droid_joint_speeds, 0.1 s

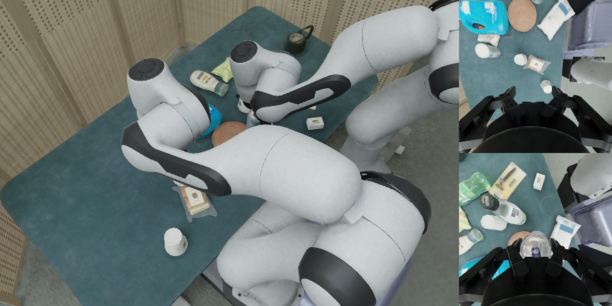R joints -7 -25 42 -156 9 127 90, 303 -89 180, -6 -23 -97, -94 35 -2, 63. L joints 1 -41 0 -154 0 112 46, 323 253 303, -2 0 -100, -100 0 2, 85. Camera -111 491 1121, 35 -38 -86, -72 -70 1

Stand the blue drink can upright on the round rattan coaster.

[-0.14, 0.47, 0.06, 0.32, -0.54, 0.15, -0.33, 0.73, 0.00, 0.00, 0.00, 0.00, 0.00, 0.00, 0.00, 0.00]
